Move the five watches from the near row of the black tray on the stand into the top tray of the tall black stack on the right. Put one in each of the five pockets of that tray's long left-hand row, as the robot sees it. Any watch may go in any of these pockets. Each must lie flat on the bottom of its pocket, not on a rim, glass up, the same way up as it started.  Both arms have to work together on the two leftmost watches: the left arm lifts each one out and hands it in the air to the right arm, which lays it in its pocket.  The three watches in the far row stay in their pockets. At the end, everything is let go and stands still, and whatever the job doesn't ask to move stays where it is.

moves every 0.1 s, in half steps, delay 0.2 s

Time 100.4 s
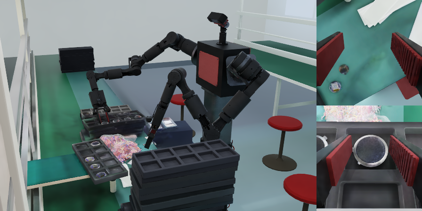C520 R413710746532571437411500454048e462639819 L486683612467594506518500598061e561662598

hold
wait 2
R500500500500500500504
hold
hold
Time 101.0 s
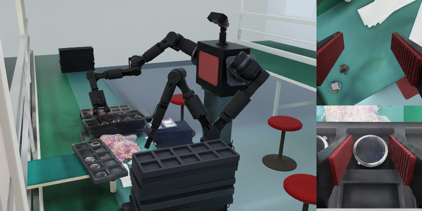C520 R413710746532571437411500454045e462639819 L486683612467594506518500598061e561662598

hold
hold
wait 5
R500502500500500500491
R500500500500500500490
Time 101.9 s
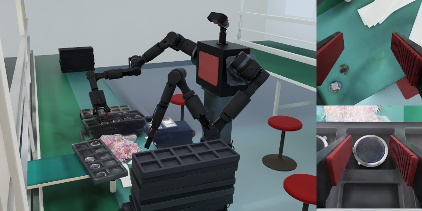C520 R413710746532571437411500454047e462639819 L486683612467594506518500598061e561662598

R500500500500500500493
R500500500500500500494
R500500500500500500494
R500500500500500500494
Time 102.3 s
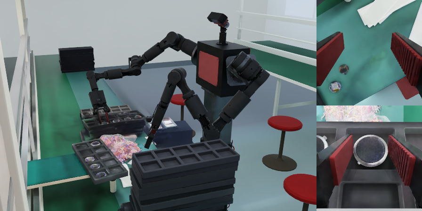C520 R413710746532571437411499454044e462639819 L486683612467594506518500598061e561662598

R500500500500500500504
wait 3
R500500500500500500514
hold
R500500500500500500496
R500500500500500500495
hold
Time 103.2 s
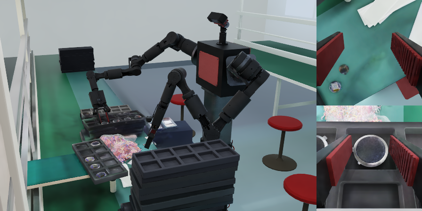C520 R413710746532571437411499454048e462639819 L486683612467594506518500598061e561662598

hold
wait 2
R500500500500500500504
hold
hold
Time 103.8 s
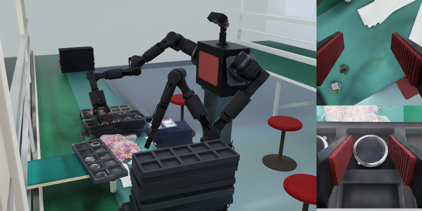C520 R413710746532571437411499454045e462639819 L486683612467594506518500598061e561662598

hold
hold
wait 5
R500500500500500500490
R500500500500500500490
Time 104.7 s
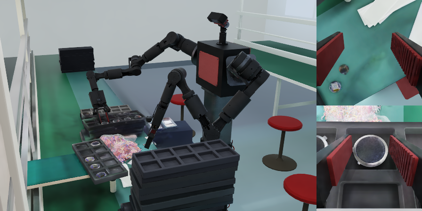C520 R413710746532571437411499454047e462639819 L486683612467594506518500598061e561662598

R500500500500500500493
R500500500500500500494
R500500500500500500494
R500500500500500500504
